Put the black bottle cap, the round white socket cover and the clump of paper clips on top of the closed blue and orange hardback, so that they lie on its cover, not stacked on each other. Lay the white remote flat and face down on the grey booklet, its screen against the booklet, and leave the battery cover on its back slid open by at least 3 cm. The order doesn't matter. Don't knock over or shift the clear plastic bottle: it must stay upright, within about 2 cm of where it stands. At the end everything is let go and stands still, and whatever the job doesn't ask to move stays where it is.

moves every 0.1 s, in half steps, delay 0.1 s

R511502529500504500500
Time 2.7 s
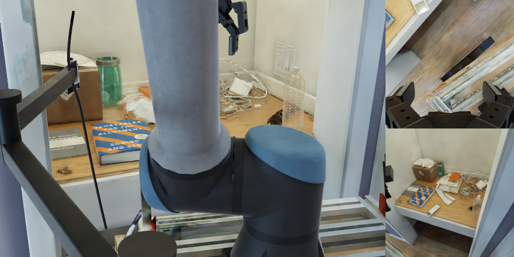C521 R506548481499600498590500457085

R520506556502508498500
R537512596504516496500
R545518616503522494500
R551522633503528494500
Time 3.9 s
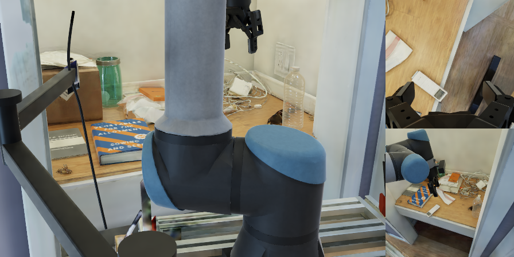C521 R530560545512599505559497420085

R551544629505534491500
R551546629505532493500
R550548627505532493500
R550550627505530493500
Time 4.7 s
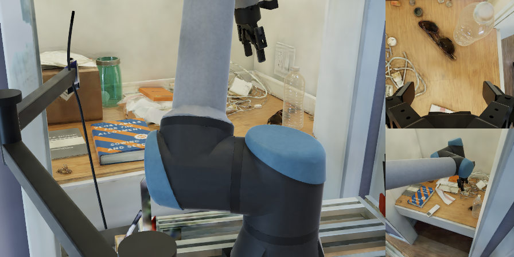C521 R547575589523597506527500404085

R527532563500512498500
R513520527498506500500
R507512511
R502508496
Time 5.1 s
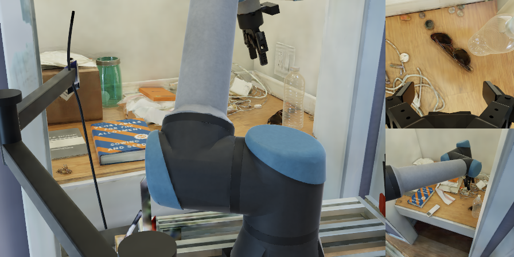C521 R551579600525597505520500402085

R502508498
R502508498
R502504498
hold
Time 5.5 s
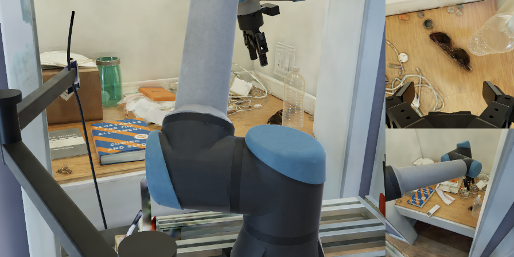C521 R551579600525597505520500402085

hold
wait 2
R503514524500498500460
R506526550500496500460
R509554578500490502460
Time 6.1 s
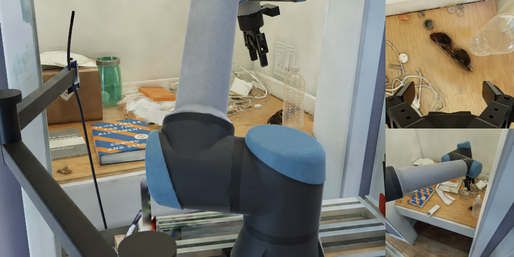C521 R552582604525597505521500402070

R508572588498482504473
R506590592499478506488
R508594590499478506500
R509594583498486504500
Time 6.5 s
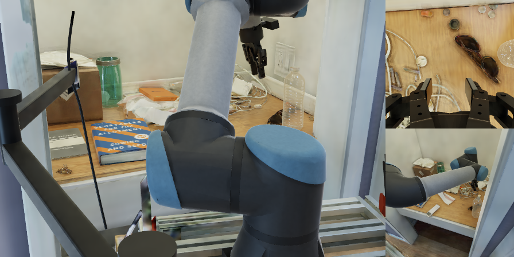C521 R553594618522597507530500405043

R511590579498492502500
R509570563
R506552550
R501524526
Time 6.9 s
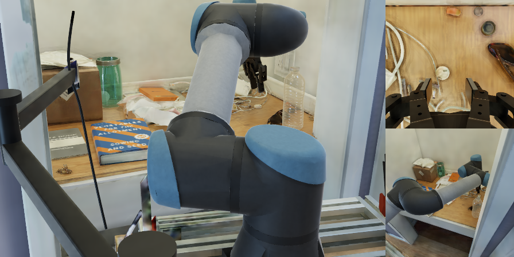C521 R555609631520598507535499406043

R499512512
R496500500
R496500500
hold
hold
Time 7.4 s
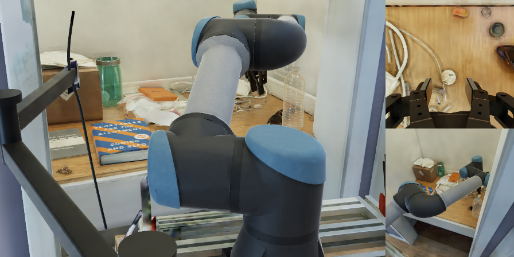C521 R556612633520598507535499406043

R498494502
R498494502
R498496500
hold
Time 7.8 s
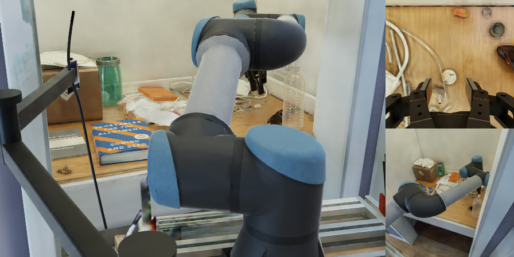C521 R556611633520598507535499406043

hold
R500496502
hold
hold
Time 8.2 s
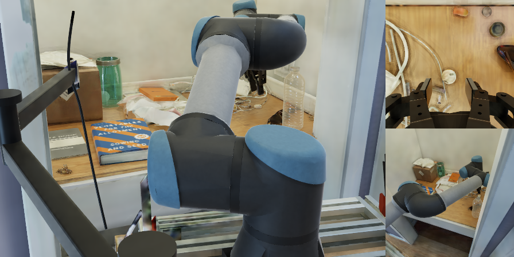C521 R555610633520598507535500406043

hold
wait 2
R502518500
R504536500
R506544499
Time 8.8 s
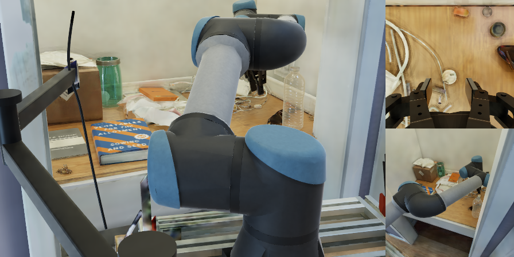C521 R555612633520598507535500406043

R506542499
R508540499
R508544499
R510538499
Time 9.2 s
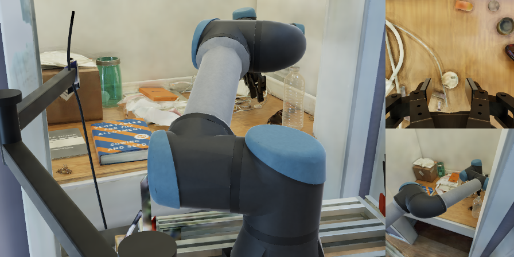C521 R556619634520598507535500407043

R508530499
R508518497
R506512497
R506508499
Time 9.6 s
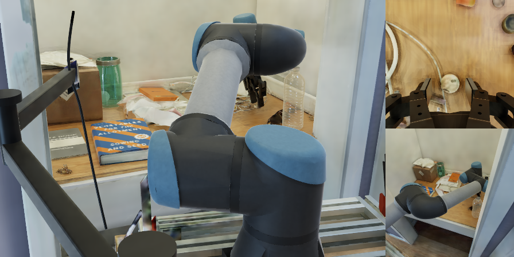C521 R556623633520598507536499407043

R506502499
R506502499
R504502500
R502496502
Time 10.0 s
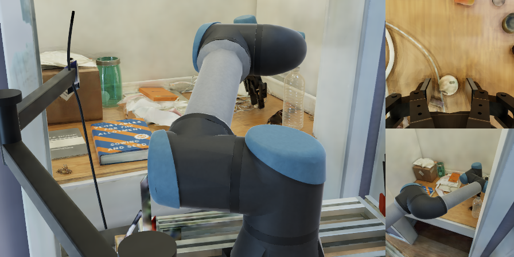C521 R557623633520598507535499406043

hold
hold
hold
hold
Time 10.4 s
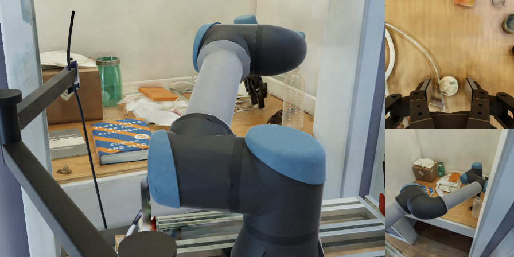C521 R557623633520598507535499406043

R500496500500500502460
R500496500500500502460
R500496500502500500460
R500494502502500500472
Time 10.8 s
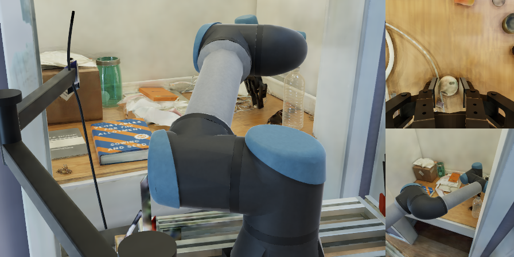C521 R557623633519598507535500406025

R500494502500500500477
R498496500500500500477
R500506498500500500477
R498506498
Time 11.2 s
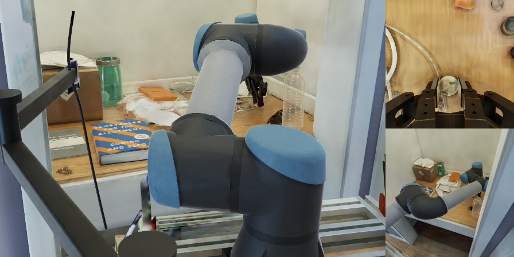C521 R557623633520598507535500406023

hold
hold
hold
hold
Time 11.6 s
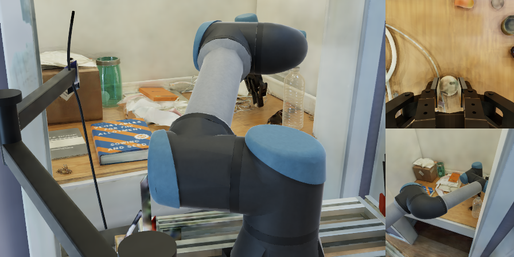C521 R557622633519598508535500406023

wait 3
R485482494
R472460487
R440436468
R418426455
R395428441
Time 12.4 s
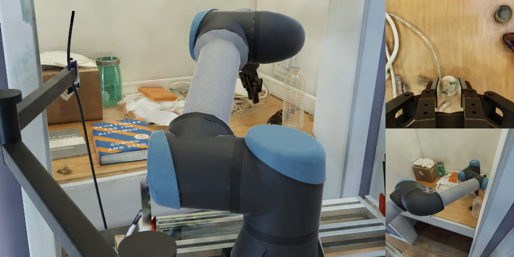C521 R550617629519598507535499406023

R391434440
R384448434
R384454433
R384462431
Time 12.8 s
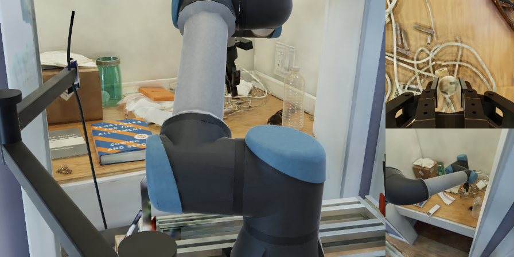C521 R527607616519598507535499406023

R384464431
R382472431
R381474429
R381478429
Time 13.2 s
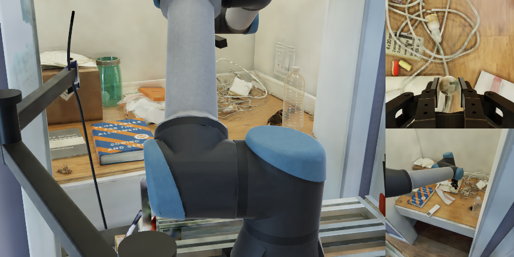C521 R508604604519598507535499406023

R383480429
R383484429
R383488429
R381492429
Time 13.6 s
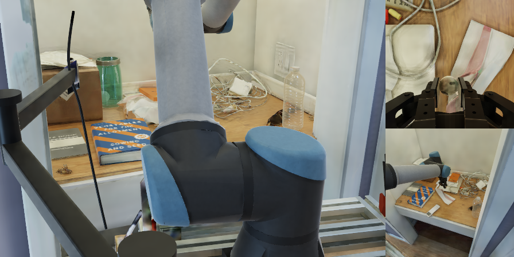C521 R486603591519598507535499406023

R381494429
R383500427
R383504427
R388512430
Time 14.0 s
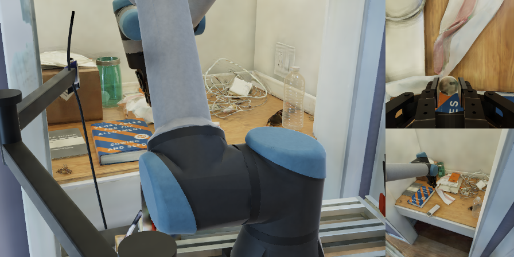C521 R462605576520598507535499406023

R392516434
R420524451
R446530466
R478532486
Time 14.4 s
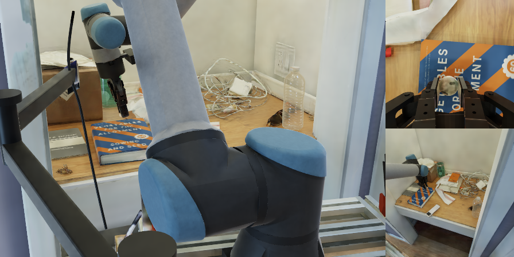C521 R446609566519598507535500406023

R491528495
R500522500
R502518500
R502510500500500500520
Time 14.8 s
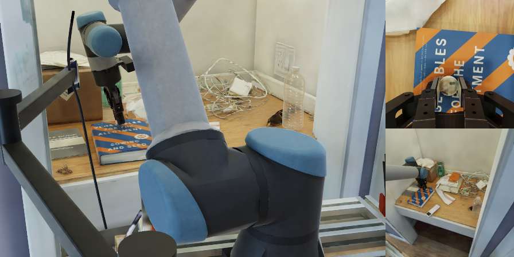C521 R445613565519598508535500406023

R502506500500500500520
R500504500500500500520
R500502500498500498513
R502502500
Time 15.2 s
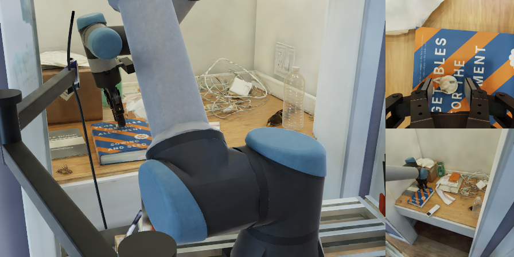C521 R445614565519598508535500406042

hold
hold
hold
hold
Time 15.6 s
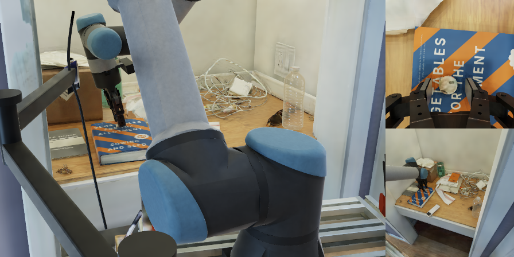C521 R445614565520598507535499406043

R517478508500502500500
R534458514502504500500
R574448532501514494500
R602452545501524490500
R625462554501530488500
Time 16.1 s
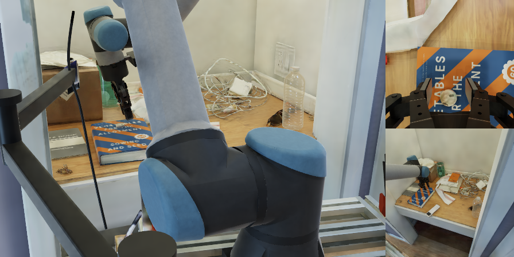C521 R453609569522597506530499405043

R629470554503530488500
R631480554503528488500
R631484556501528488500
R631490556501526490500
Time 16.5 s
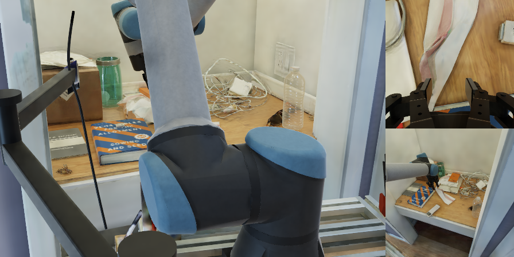C521 R480603580532595501510498401043

R629492554501526490500
R629496552501524490500
R629498554499524490500
R631502554499522490500
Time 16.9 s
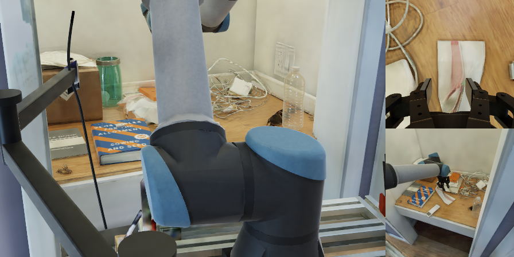C521 R503602589537593496494498400043

R631502554501522490500
R631504552501520490500
R631504554501520492500
R631508552499518494500
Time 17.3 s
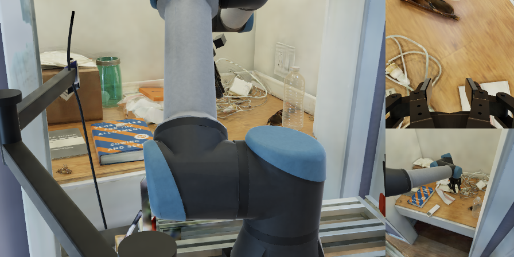C521 R527603599542590491481499402043

R631508552499516494500
R631510552500510496500
R631512554
R631514552
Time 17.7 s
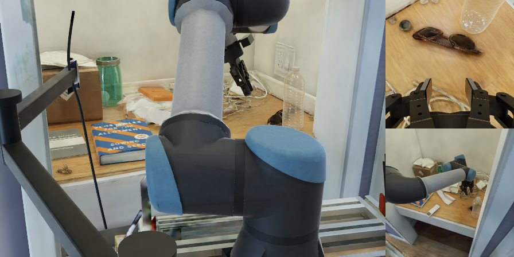C521 R547604608544589488474500403043

R630516550
R622518547
R616522543
R586520531
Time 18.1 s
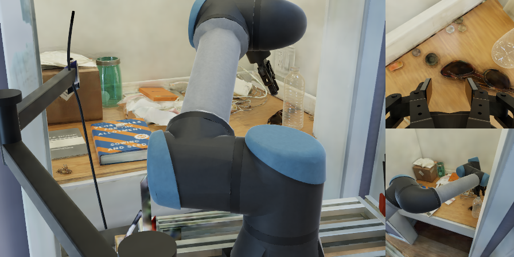C521 R570607617544589488474500403043

R563518519
R529508509
R514506502
hold
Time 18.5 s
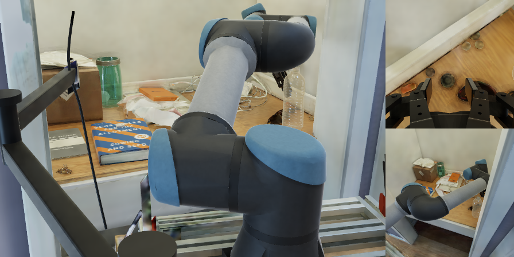C521 R580609621543589488474500403043

hold
R502496500
R502496500
R502496500
R502496500
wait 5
R504516502500498498500
R510536501500496498500
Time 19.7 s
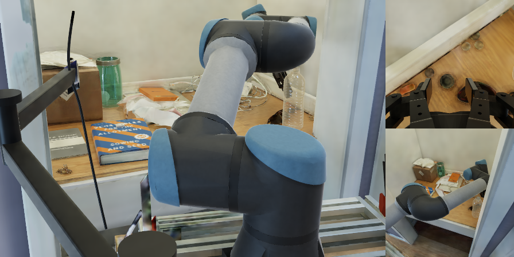C521 R581610621544589488474500403043

R512546501
R510544499500496500500
R510540497
R509546495
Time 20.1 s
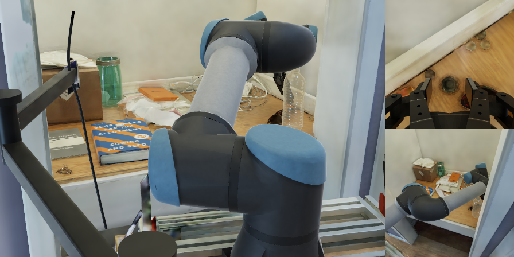C521 R583616621545589489476500403043

R508534497
R506526497
R502520498
R500518498
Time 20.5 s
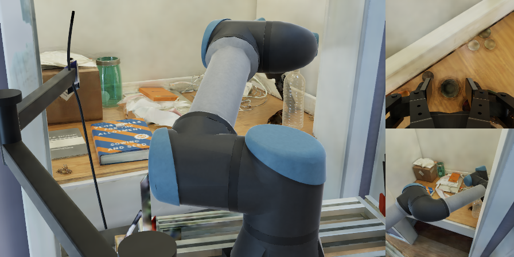C521 R584620621545589490477501403043

R498512498
R498514498
R498512498
R498510500
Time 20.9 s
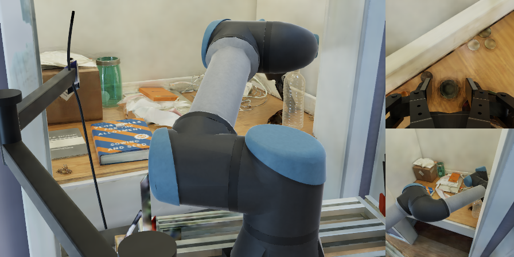C521 R584621620545589490477500403043

R498508498
R500506498
R500504500
hold
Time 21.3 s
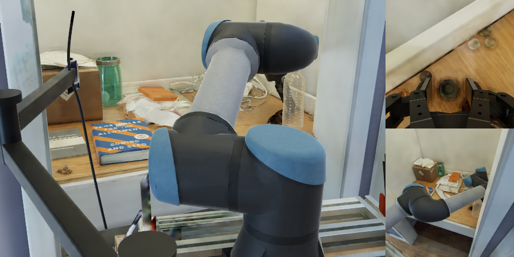C521 R584622620545589489477500403043

hold
hold
hold
hold
R498502500500500500460
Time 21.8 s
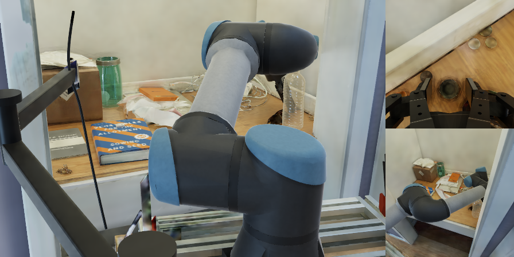C521 R584622620545589489477500403043

R498502500500500500460
R500502500500500500460
R500502500500500500472
R500502498500500500477
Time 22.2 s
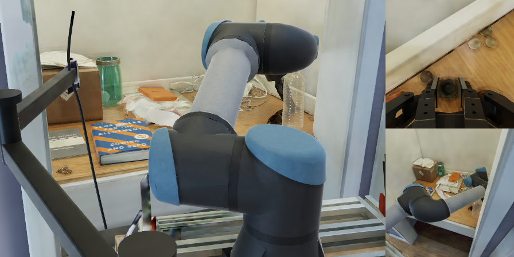C521 R584622620545589489477500403023

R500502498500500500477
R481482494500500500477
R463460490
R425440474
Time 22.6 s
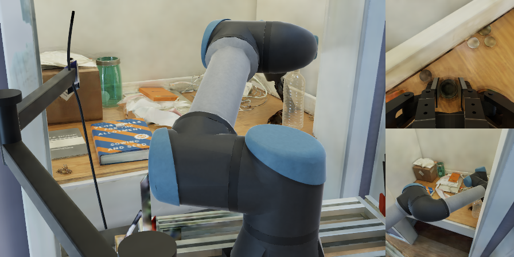C521 R581620620545589489477500403023

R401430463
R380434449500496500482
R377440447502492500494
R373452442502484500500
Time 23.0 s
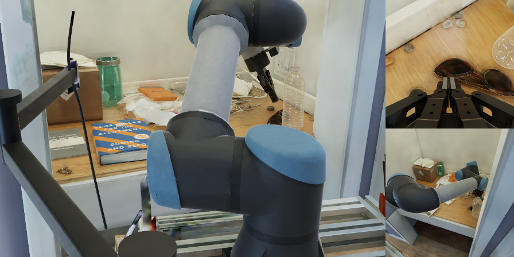C521 R562611611545589489479499402001

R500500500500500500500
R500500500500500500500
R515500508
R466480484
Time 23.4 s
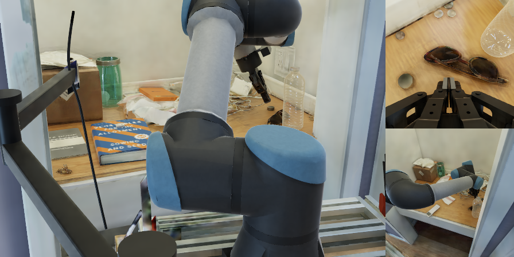C521 R556611608545589490481498402001

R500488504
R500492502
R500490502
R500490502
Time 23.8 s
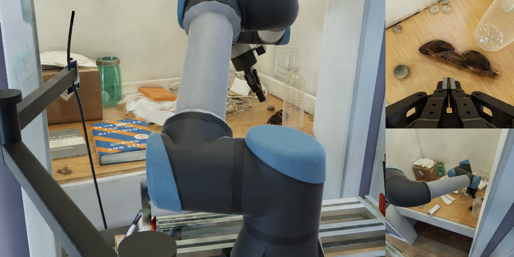C521 R556610608545589490481499402001

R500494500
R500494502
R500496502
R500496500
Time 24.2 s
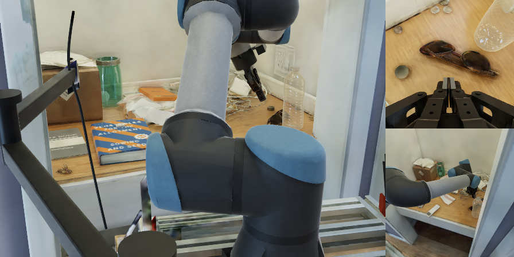C521 R556610608545589490481499402001

hold
hold
hold
hold
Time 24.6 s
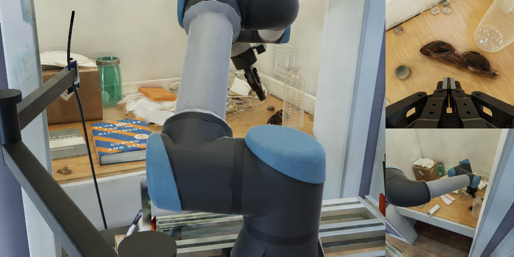C521 R556609608545589491481499402001

R513500527501492510540
R528502553502486520540
R543508578504476534540
R548516583504472540530
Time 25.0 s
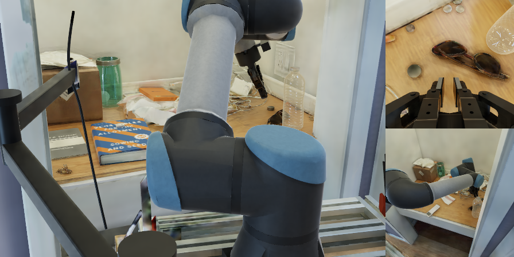C521 R560608616536593495489500401025

R542518574504474534518
R535520560503482524507
R519520528499492510500
R511516511
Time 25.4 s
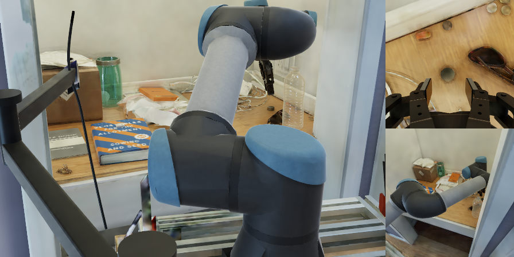C521 R566609628520598502501502400043

R504516496
R502512498
R502514498
R502510498
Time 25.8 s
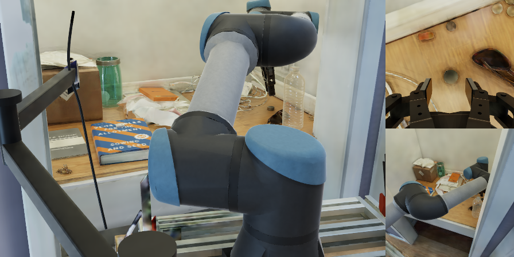C521 R566610628519598501502501400043

R502508498
R502506498
hold
hold
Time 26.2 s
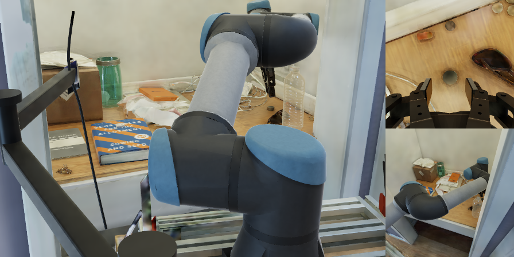C521 R566611628519598501502501400043

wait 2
R502518498
R502534496
R504540496
R504530498500500502500
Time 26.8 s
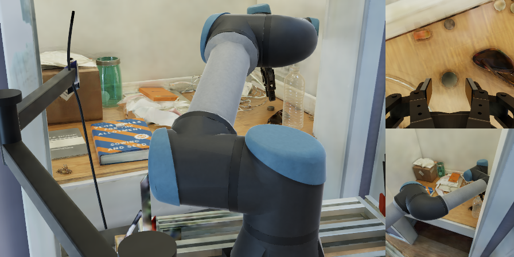C521 R567617627519598501502500400043

R504528502
R504534502
R502532500
R502526500
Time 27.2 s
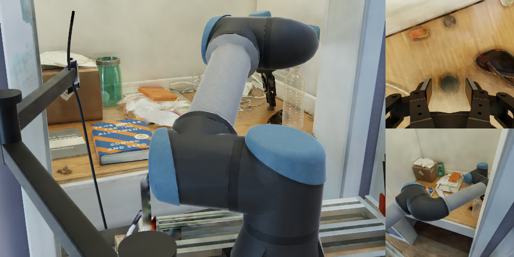C521 R568621627519598501502501400043

R500516498
R500510500
hold
hold
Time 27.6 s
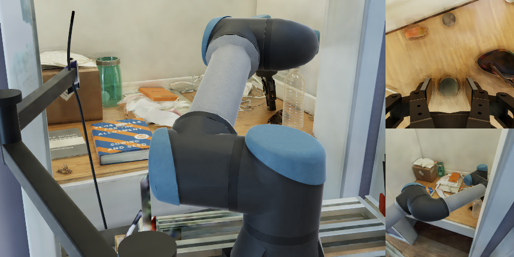C521 R568623627519598501502500400043

hold
hold
R500502500500500500460
R500502500500500500460
